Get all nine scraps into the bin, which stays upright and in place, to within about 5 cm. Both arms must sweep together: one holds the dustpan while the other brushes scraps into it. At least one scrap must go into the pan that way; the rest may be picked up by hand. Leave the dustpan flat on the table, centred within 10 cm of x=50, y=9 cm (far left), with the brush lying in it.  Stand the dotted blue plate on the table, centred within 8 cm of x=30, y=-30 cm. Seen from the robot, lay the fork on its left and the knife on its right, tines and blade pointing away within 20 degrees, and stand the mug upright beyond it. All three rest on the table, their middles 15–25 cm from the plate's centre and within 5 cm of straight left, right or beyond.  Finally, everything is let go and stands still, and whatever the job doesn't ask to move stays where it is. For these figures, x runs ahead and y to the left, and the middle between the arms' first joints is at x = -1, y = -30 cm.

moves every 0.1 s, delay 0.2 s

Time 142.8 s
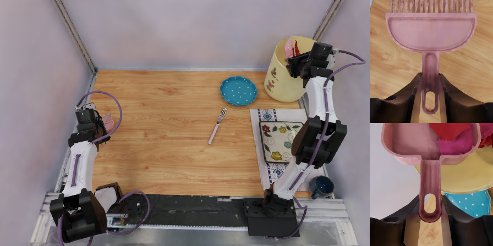C560 R608675426514552584526580446026 L407712359475578558592500539021

R522460511512520534490
R520461510512518529490
R517463509511514518490
R514464507511510510490
R512465507511507503490
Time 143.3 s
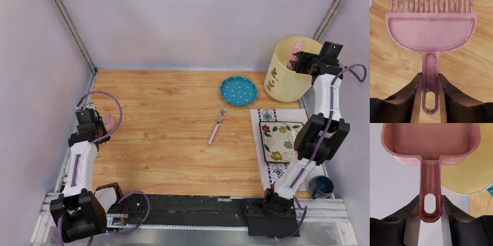C560 R613672428509555583478583448026 L407712359475578558592500539021

R512466506511506499490
R513467506510505497490
R514467506510505496490
R513469506510505496490
R511476505508504496490
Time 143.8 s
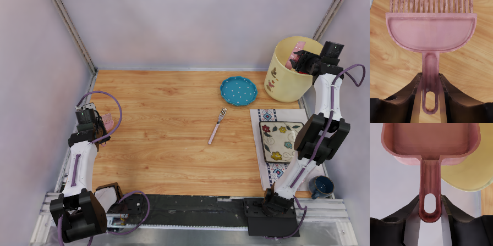C560 R613670429507554584466580451026 L407712359475578558592500539021

R507486503505503497490
R504491501503502497490
R502493500502501498490
R501495499
R500496499
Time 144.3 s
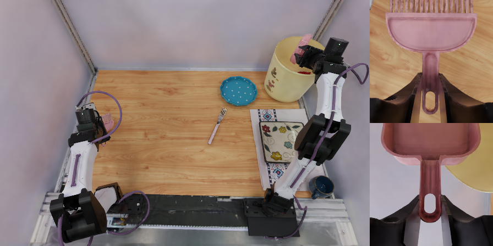C560 R616664431512548587467584458026 L407712359475578558592500539021

R499497498
R499497498
R499497498
R499497498
R499498498
R499498498
R499498499
R499498499
R499498499
R499498499
R499498499
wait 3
